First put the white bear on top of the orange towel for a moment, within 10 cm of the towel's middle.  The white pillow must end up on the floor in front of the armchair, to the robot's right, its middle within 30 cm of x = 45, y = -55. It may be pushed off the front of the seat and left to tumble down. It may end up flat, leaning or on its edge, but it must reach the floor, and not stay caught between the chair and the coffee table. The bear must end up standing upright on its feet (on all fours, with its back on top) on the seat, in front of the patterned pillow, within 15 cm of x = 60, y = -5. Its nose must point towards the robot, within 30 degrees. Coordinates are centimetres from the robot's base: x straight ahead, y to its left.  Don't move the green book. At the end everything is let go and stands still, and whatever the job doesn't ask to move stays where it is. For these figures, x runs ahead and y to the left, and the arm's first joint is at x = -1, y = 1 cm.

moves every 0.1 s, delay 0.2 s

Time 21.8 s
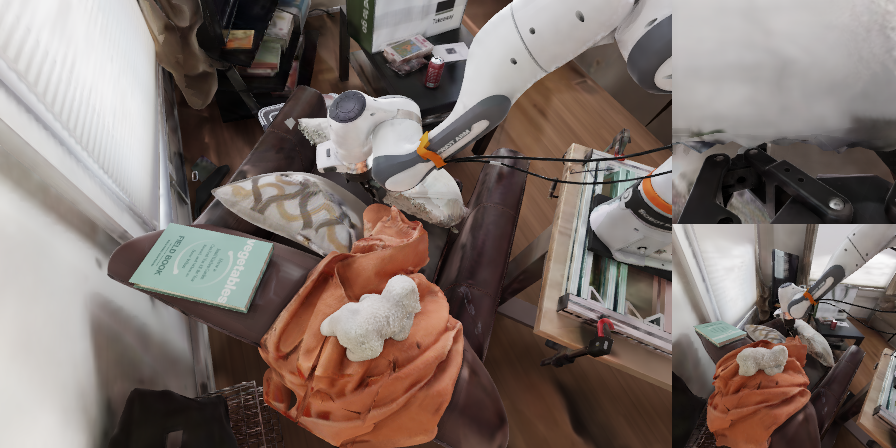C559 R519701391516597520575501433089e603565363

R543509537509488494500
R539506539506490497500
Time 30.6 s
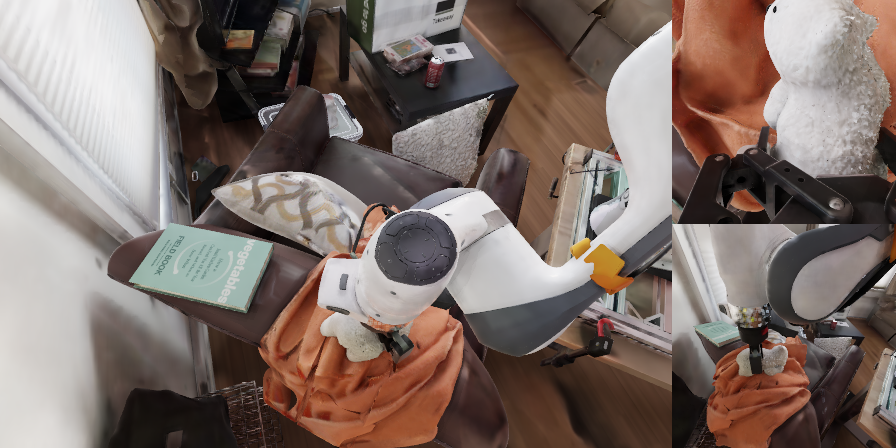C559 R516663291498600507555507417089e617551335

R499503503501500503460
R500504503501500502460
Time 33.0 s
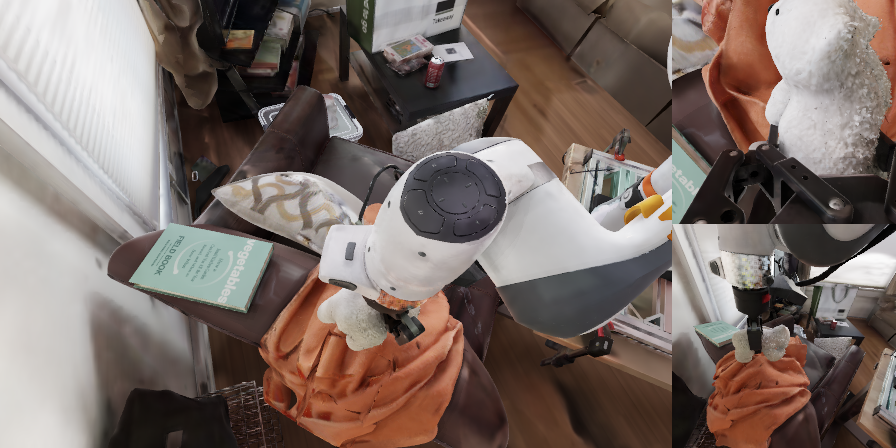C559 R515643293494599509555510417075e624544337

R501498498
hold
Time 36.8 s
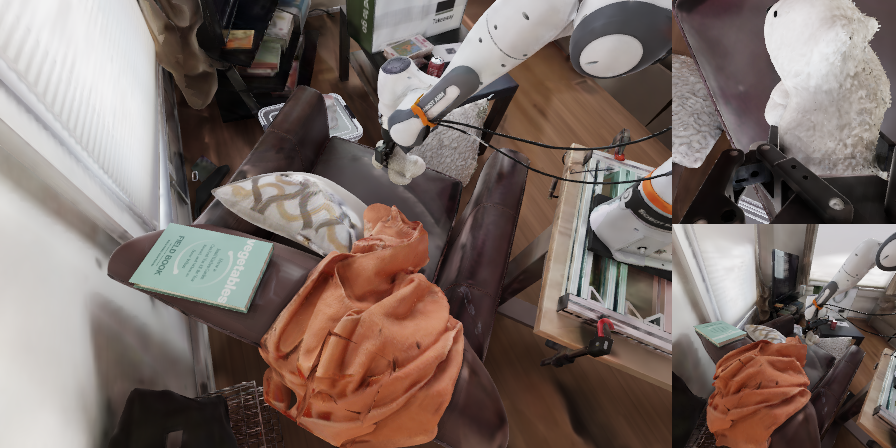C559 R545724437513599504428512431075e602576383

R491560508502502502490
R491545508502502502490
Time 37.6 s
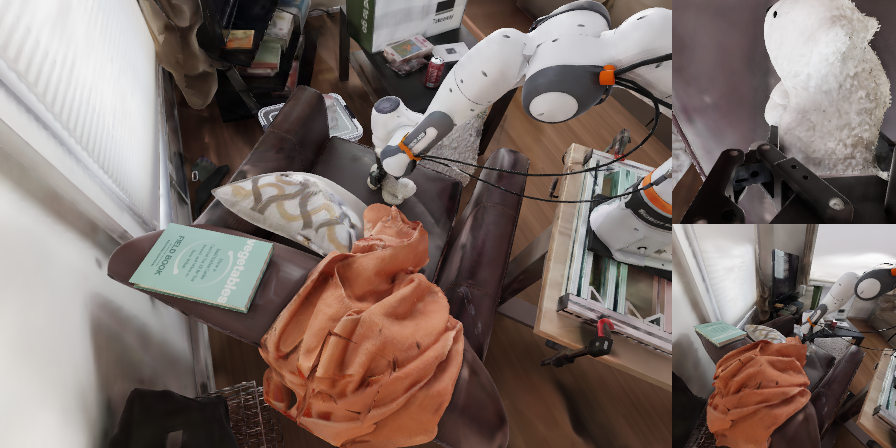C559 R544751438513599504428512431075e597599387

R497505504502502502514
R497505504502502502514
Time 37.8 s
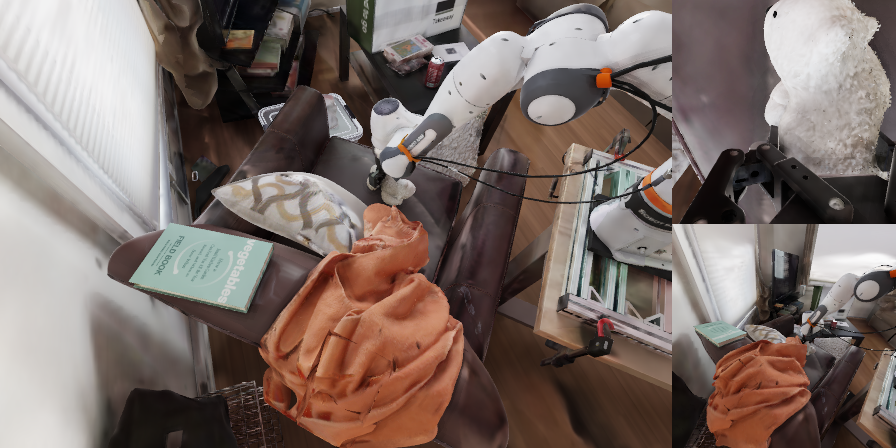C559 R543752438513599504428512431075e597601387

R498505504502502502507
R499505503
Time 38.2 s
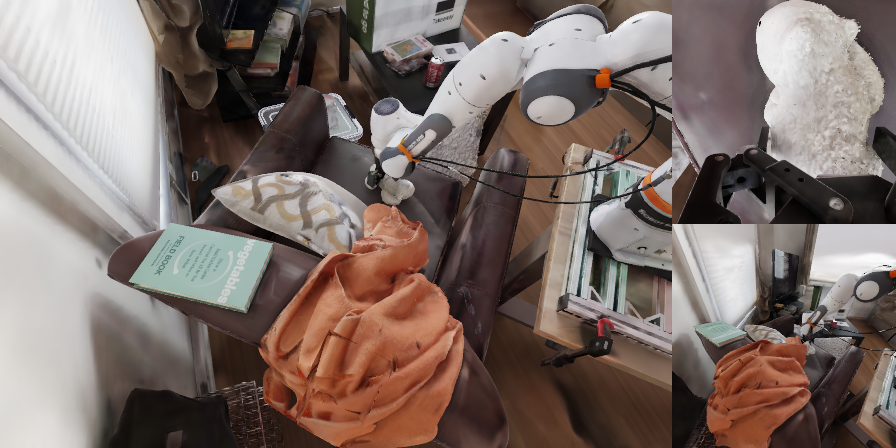C559 R543752439512599505427512432089e597601387

hold
hold
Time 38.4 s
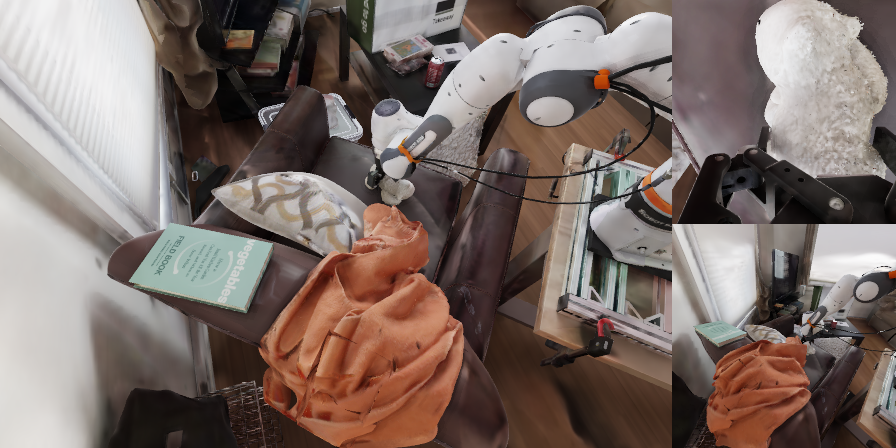C559 R543753439512599505427512433089e597602387

hold
hold
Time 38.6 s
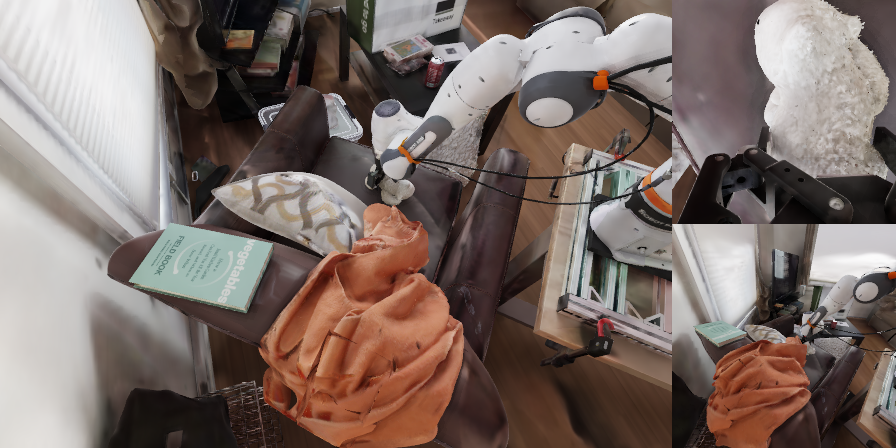C559 R542753439511599506427512433089e597602387

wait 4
R500488499
R498476498
R497458497
R497442496
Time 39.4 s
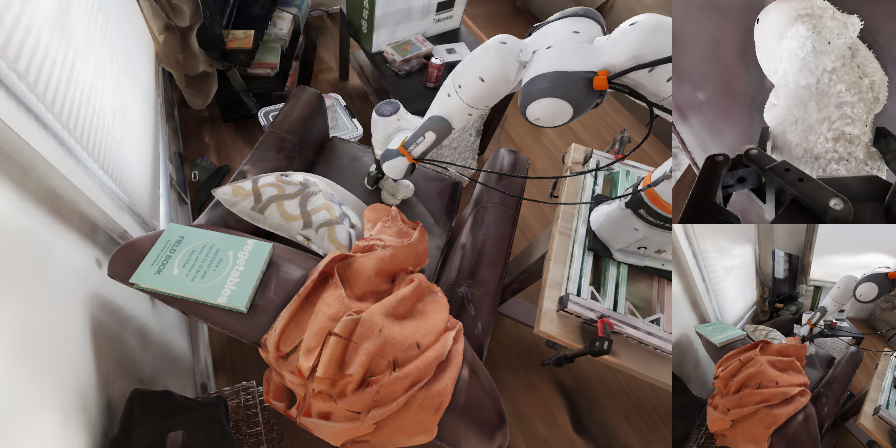C559 R542753439511599506427512433089e597602387

R502430493
R508423491499500497500
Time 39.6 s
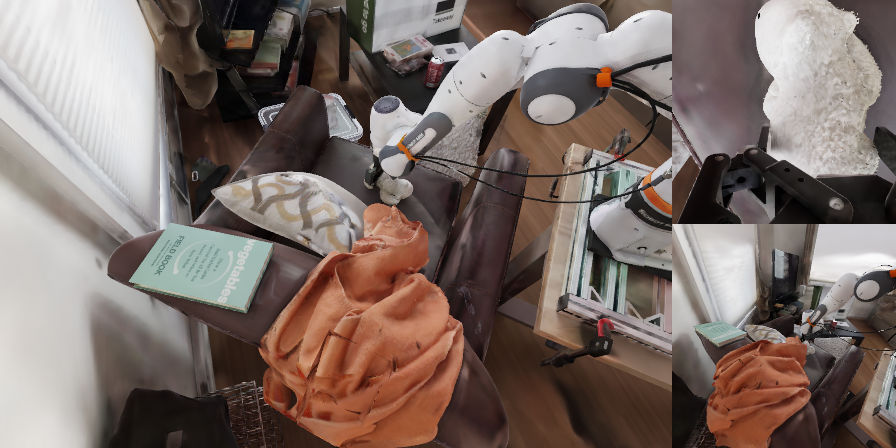C559 R539749440509599506426511433089e598599387

R513419490499500496500
R518417490499500495500
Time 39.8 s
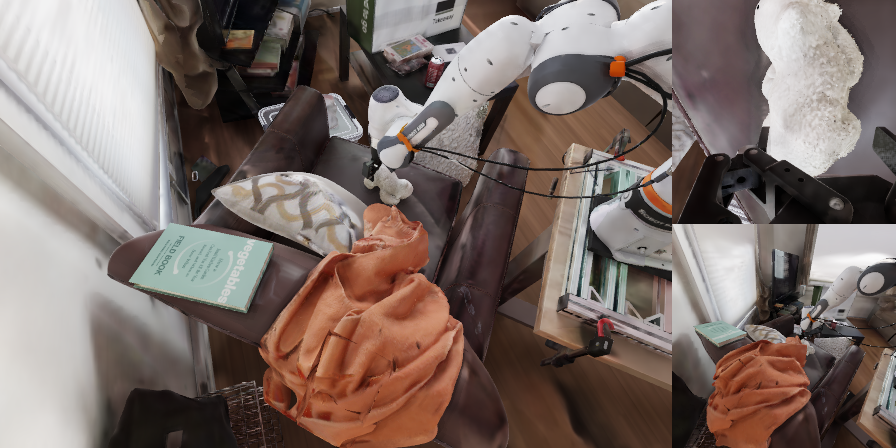C559 R537740441508599506426510433089e598593387

R520427489499500495500
R520437489499500496500
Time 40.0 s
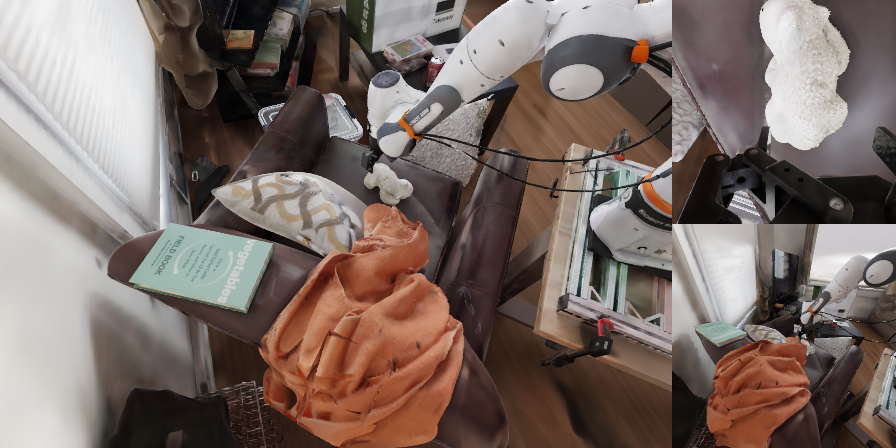C559 R536729441508599506426510433089e600584385

R520459489499500496500
R519477490500499496500
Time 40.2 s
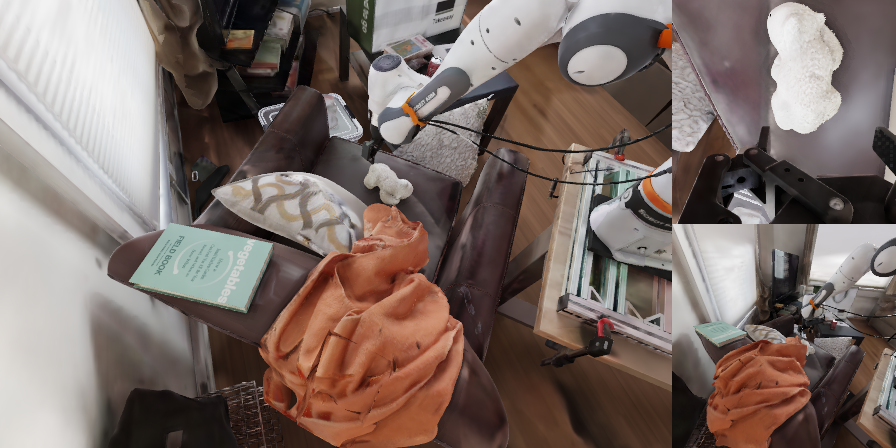C559 R536719441509599506426510433089e602577384

R518489491500499496500
R516495492500499497500
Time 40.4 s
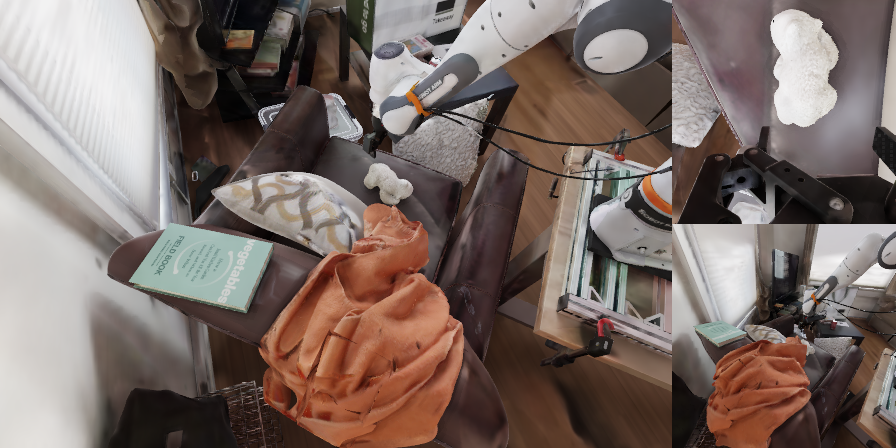C559 R536712440509599506426510433089e604572383

R514496493500500497500
R512494495
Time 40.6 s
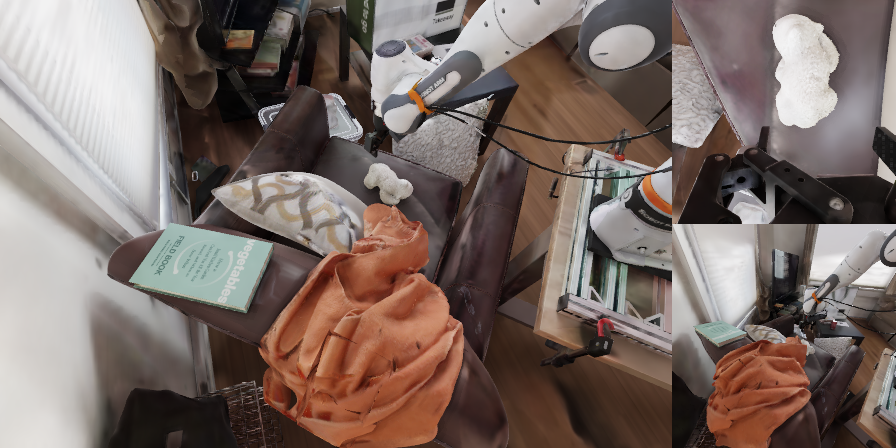C559 R537712440509599506426511433089e604571382

R509493496
R506494496
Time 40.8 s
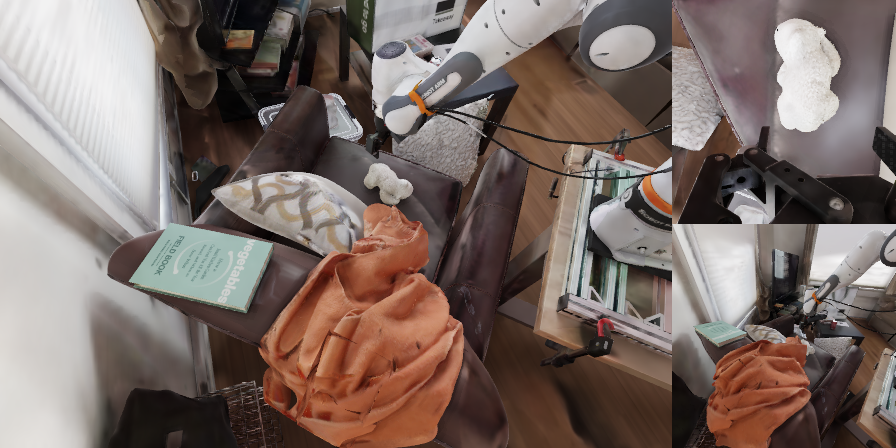C559 R539712439510599505426511433089e604570382

R504496497
R502498499
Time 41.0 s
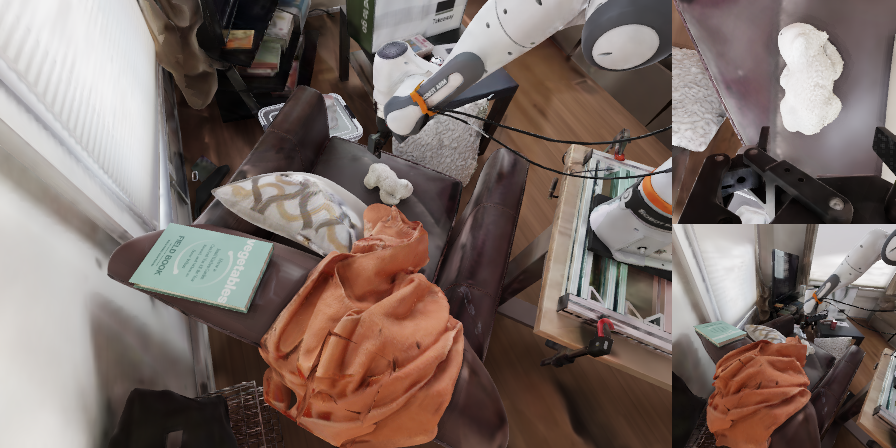C559 R539712439511599506427512433089e604570381

hold
hold
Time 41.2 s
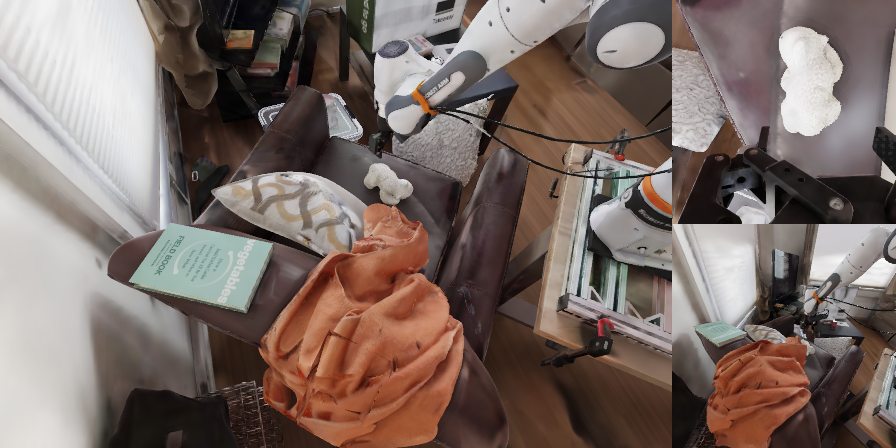C559 R540710438511599506427512433089e605568380

R499502501
R499502501
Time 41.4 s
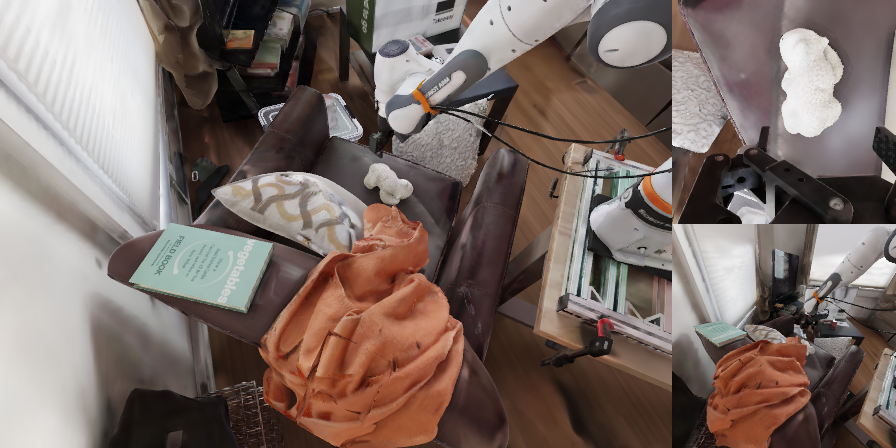C559 R541710438512599506427513433089e605568380

R499502501
R499502501
R499502501
R499502501
R499502501
R499502501
R499502501
R499502501
R499502501
R499502501
R498501501
R498501501
R497500501
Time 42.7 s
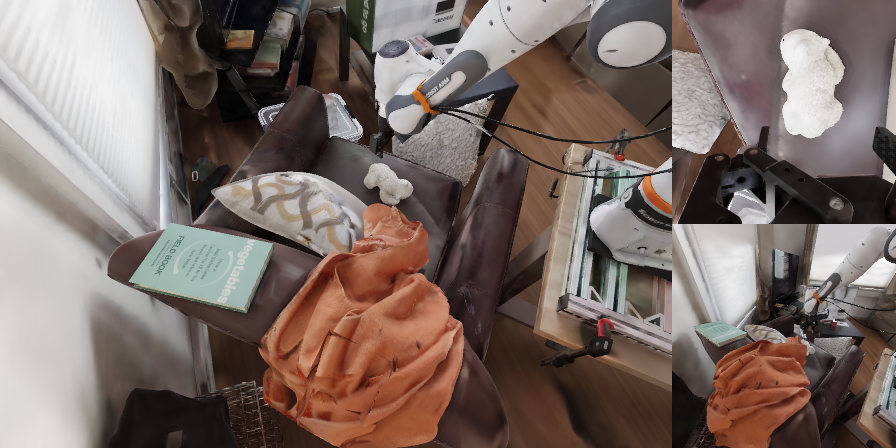C559 R541710438512599506427513433089e605568380

R497500501
R498500500
hold
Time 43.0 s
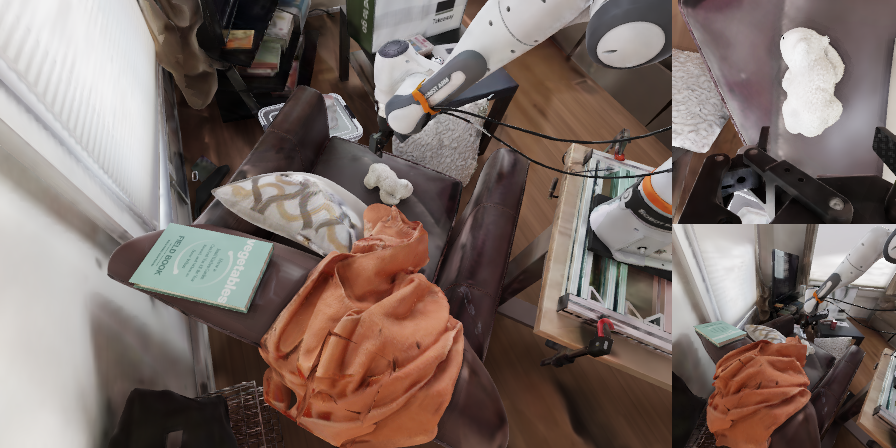C559 R541710438512599506427513433089e605568380

done
